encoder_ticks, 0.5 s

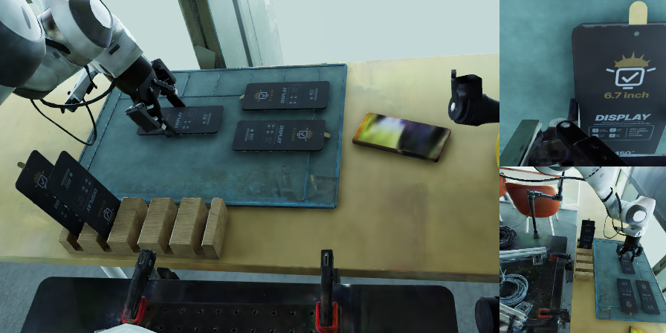R joints 39 67 -24 -69 4 124 113, 675 206 11, -1 -35 -94, 100 2 -2, 72. Camera -4 -198 714, 61 25 -75, 17 -97 -19
2488,2815,1778,1264,2098,3459,3337,72

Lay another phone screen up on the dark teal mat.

2494,2825,1768,1277,2086,3460,3352,32
